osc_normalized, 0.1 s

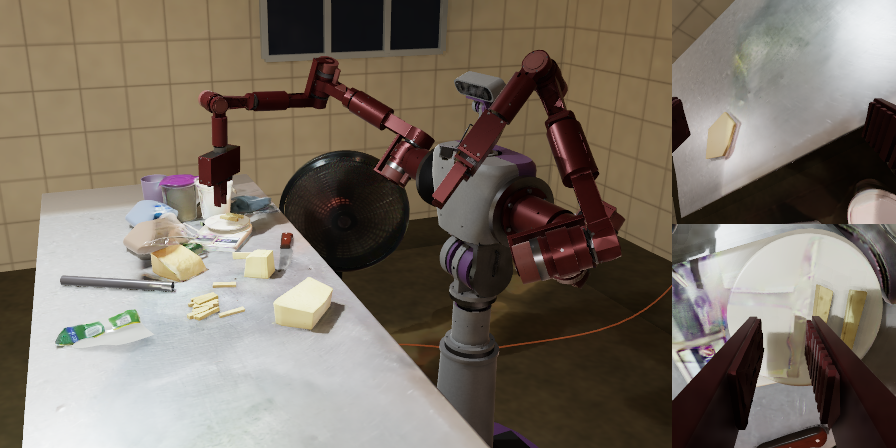R 511 -615 108, 3 -6 -100, -75 -66 1, 21. L 363 379 394, 65 1 -76, -48 -77 -42, 92. Base. Camera 1037 1418 789, -38 -86 -34, -91 41 0

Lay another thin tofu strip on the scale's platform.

[0.184, 0.153, 0.065, -0.067, -0.020, 0.127, 0.52, 0.000, 0.000, 0.000, 0.000, 0.000, 0.000, -1.00, 0.000, 0.000, 0.000]
